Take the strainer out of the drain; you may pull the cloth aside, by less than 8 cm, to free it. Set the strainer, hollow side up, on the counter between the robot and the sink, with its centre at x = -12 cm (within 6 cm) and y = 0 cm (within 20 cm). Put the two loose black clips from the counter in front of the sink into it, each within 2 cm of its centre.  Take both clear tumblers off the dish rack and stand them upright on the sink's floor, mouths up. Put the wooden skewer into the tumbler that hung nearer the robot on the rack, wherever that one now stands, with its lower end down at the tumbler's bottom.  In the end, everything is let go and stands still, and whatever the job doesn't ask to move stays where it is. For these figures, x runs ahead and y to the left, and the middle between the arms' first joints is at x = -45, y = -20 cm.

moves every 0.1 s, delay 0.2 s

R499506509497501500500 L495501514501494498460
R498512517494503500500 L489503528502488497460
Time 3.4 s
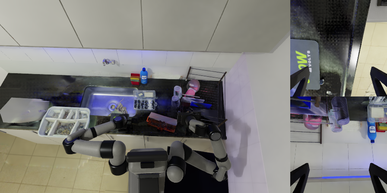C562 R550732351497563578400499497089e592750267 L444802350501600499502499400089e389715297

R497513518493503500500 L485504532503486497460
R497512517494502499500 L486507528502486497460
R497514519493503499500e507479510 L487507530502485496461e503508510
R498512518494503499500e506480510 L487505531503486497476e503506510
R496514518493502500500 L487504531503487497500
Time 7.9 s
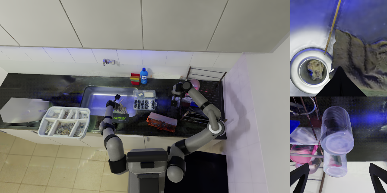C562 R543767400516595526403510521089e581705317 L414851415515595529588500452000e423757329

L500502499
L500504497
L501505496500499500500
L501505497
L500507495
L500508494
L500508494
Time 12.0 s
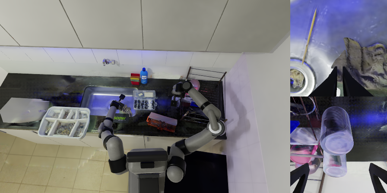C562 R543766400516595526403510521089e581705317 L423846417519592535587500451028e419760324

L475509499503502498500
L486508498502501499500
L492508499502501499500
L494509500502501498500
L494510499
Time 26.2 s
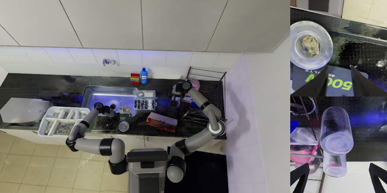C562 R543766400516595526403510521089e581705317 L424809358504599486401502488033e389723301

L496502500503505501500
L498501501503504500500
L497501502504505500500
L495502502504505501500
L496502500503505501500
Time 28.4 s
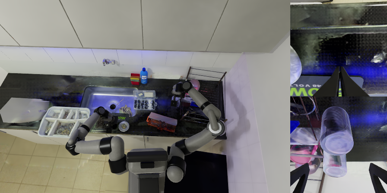C562 R543766400516595526403510521089e581705317 L417819360499600500400499506002e387729298

hold
L502485500
L502471499500499500500
L513470498501492501500
L522479495502486502500
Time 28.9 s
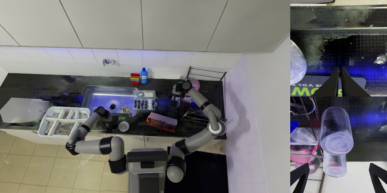C562 R543766400516595526403510521089e581705317 L419816359502600498400502505004e387728297

L531491488500484501500
L532496488499484500500
L529496490500483501500
L530496491501483501500
L525503490500486501500
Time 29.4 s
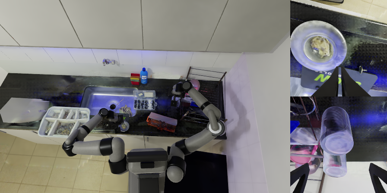C562 R543766400516595526403510521089e581705317 L434810357501600500403501476004e386722295

L519510492500490501500
L509516495499495501500
L506520494
L501513498499501500517
L498506498500500500517
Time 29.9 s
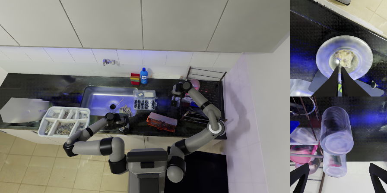C562 R543766400516595526403510521089e581705317 L442814355500600501408500462004e387724295

L500501499500500500510
hold
L501500498
L500500498
L498486499500499500500
L495472500500498500500
L480476505500492500516
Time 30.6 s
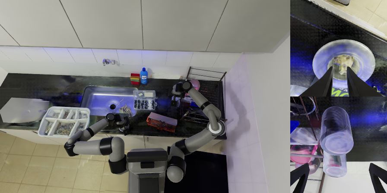C562 R543766400516595526403510521089e581705317 L441815354500600500408500461020e386724295

L464490508501488502516
L459499508501486502509
L461501508501485501500
L462501509501485500500
L462501508501486500500
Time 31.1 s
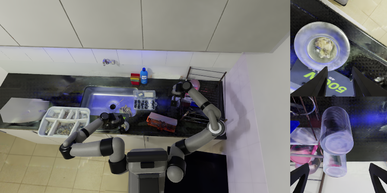C562 R543766400516595526403510521089e581705317 L428810355499600499416499446035e385716290

L462502507500486500500
L463502507500485500500
L465501508501486500500
L477500505501491500500
L482500505501493500500
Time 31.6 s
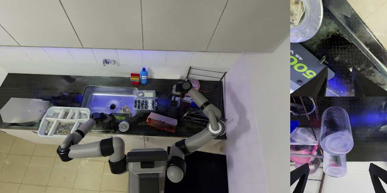C562 R543766400516595526403510521089e581705317 L411812357500600498431499428035e385713287

L484500505501493500500
L481500505501493500500
L484500504501494500500
L487500504501495500500
L491499503501496500500
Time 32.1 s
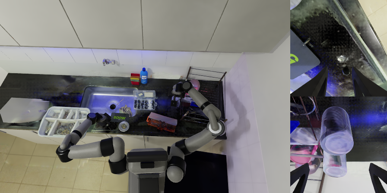C562 R543766400516595526403510521089e581705317 L403812358499600499439499421035e385712287

L491499504501496500500
L491499504501497500500
L491499504501497500500
L493499503501497499500
L493499504501497499500
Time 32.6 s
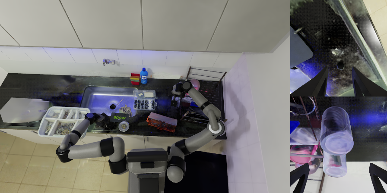C562 R543766400516595526403510521089e581705317 L400813358499600498443498418035e385712287

L494498503
L497498503
L500498502
L499498502
L500498502
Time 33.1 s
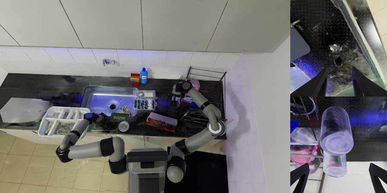C562 R543766400516595526403510521089e581705317 L398813359500600499445499417035e385712287

L500498502
L500499502
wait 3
L499502502500507500500
L498504503500515500500
L496509503500518501500
L500514502499518500500
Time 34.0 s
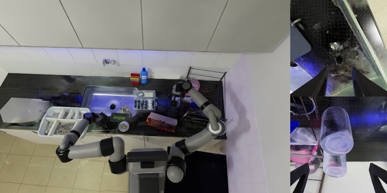C562 R543766400516595526403510521089e581705317 L396812360499600500438499422035e385713287

L501520501499511500500
L501523501500504500500
L502516499500501499472
L500507499499501500472
L499500501500501501484
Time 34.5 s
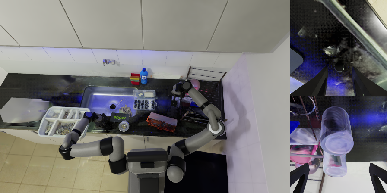C562 R543766400516595526403510521089e581705317 L397820360500600499426500433024e385718290

L498500501500500501495
L499500501500500501495
L499500500500500501495
L503484500500501500490
L506467498500502500490
L518469498500506501490
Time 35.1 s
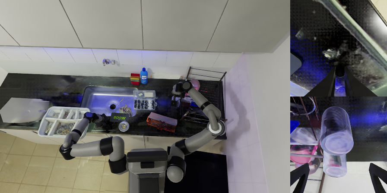C562 R543766400516595526403510521089e581705317 L397819360501600500426500433013e385718290

L527483495500509502490
L538497490499511500490
L527501491499508500490
L522498497500507501490
L528498496500508501490
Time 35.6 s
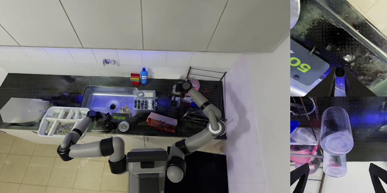C562 R543766400516595526403510521089e581705317 L410811358502600500417501444013e385714289

L538499493500511500490
L528500494500508500490
L525499496500507501490
L529498496500509502490
L539498493500511500490
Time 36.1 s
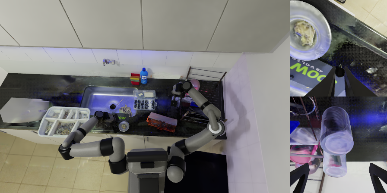C562 R543766400516595526403510521089e581705317 L422810357500600500411500455013e385717291

L530499495500508499490
L524504496500507501490
L527509495500508502490
L526508494500507500490
L515512496500503499490
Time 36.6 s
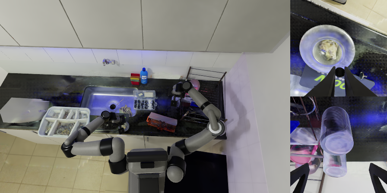C562 R543766400516595526403510521089e581705317 L437811355499600500405499469013e386721294

L500519498
L499516498499499500514
L502509496498500499509
L502502499500500499507
hold
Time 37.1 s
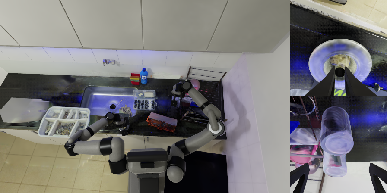C562 R543766400516595526403510521089e581705317 L440816354499600500404499472022e387726296

hold
hold
L500489499
L499477499500501500500
L485478506500507500515
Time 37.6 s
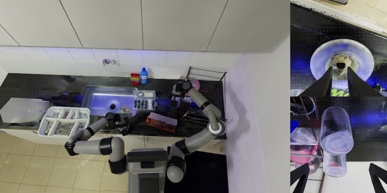C562 R543766400516595526403510521089e581705317 L440816354500600500404500472021e387725296

L470487513500512501515
L462498516501512501509
L468501514501511501500
L476502510500509500500
L486503506500505500500
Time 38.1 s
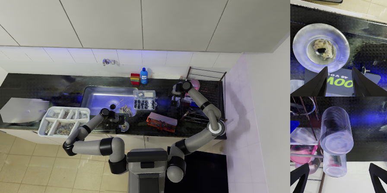C562 R543766400516595526403510521089e581705317 L429811358499600500401499489035e387722296

L491503504500505500500
L490503504500505500500
L487502506500504500500
L490501504500504500500
L493502503500503500500
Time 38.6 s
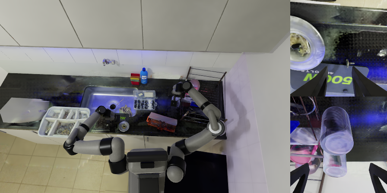C562 R543766400516595526403510521089e581705317 L422812360499600500400499498035e387723297

L494502502500503500500
L494501503
L495501503500502499500
L495501503
L495502502500502500500
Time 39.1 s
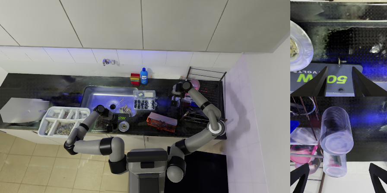C562 R543766400516595526403510521089e581705317 L419812362499600500400499503035e387724298

L497501501
hold
hold
hold
L500507501
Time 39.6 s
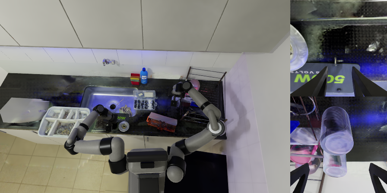C562 R543766400516595526403510521089e581705317 L417813362499600500400499505035e387726298

L500515501500499499500
L501520500
L502521500499498499500
L502512502500498500465
L501504502500499500465
L500500502501500500479
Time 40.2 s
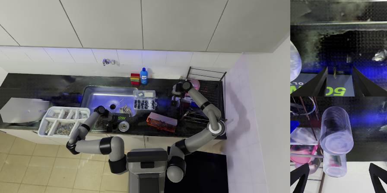C562 R543766400516595526403510521089e581705317 L418820362500600499400500504022e387730299

L499499502501500501487
L499499502501500501487
L499499501500499500487
L502485500
L503470499500498500490
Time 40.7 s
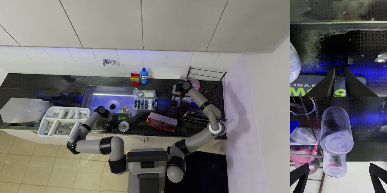C562 R543766400516595526403510521089e581705317 L418820362500600499400500504014e387729299

L500472502
L510483497502492502490
L525492488500485502490
L523495486499490501490
L519494492501489501490
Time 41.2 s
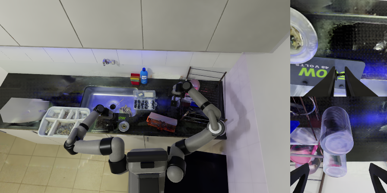C562 R543766400516595526403510521089e581705317 L425812360501600499400501491014e387723297

L523496491501484502490
L521498488499489501490
R502512498500501499500 L517502491499492500490
R503522496499501498500 L514503494500491501490
R503527494498500498500 L517504490499492501490
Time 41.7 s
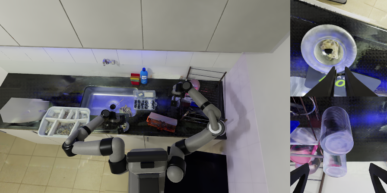C562 R543767401516595526403510522089e582706317 L435810357501600501404501472014e386721295

R502519496 L511504491499496500490
R501513498e499498501 L504506496
R502513499500500499500e499497501 L501507497
R502513498 L501508497
R501510499 L501507497
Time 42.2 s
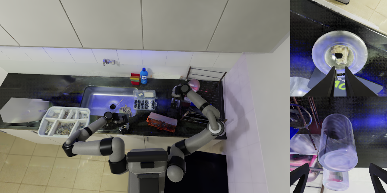C562 R545776399518595524403513522089e582707317 L439812355500600501406501465014e386722295

R500510498499500500500 L501507498
R500511497 L500506498
R500508499 L500506499
R500509499e497495502 L500505499
R499509498499500500500e497494503 L500506498
